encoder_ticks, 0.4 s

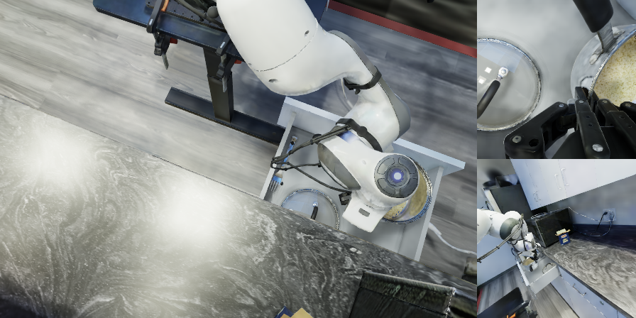R joints 20 65 33 -87 -34 143 31, 430 547 -58, -11 15 -98, -53 83 19, 7. Camera 653 296 823, -23 -8 -97, -34 94 0
2280,2792,2426,1061,1660,3678,2396,7

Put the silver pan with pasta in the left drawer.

2303,2829,2405,1088,1646,3704,2409,0
